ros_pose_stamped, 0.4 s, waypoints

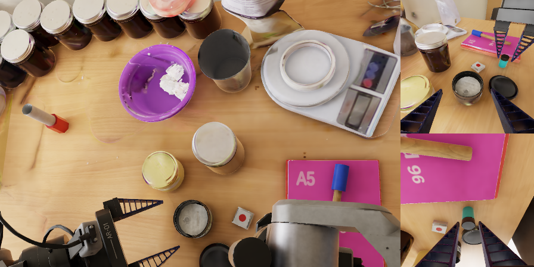R 150 -103 38, 0 21 -98, -100 0 0, 35. L 189 60 64, 44 -83 -35, -88 -47 0, 81. Camera 163 -205 740, 26 30 -92, 9 -95 -28
right_pose: {position: {x: 0.1501, y: -0.1030, z: 0.0375}, orientation: {x: -0.703, y: 0.703, z: 0.076, w: 0.073}}
right_gripper: {position: 0.0346}
left_pose: {position: {x: 0.1891, y: 0.0595, z: 0.0636}, orientation: {x: 0.704, y: -0.422, z: 0.491, w: 0.294}}
left_gripper: {position: 0.0812}

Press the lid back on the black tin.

right_pose: {position: {x: 0.1513, y: -0.0979, z: 0.0653}, orientation: {x: -0.709, y: 0.697, z: 0.074, w: 0.076}}
right_gripper: {position: 0.0742}
left_pose: {position: {x: 0.1945, y: 0.0461, z: 0.0493}, orientation: {x: 0.704, y: -0.422, z: 0.491, w: 0.294}}
left_gripper: {position: 0.0816}
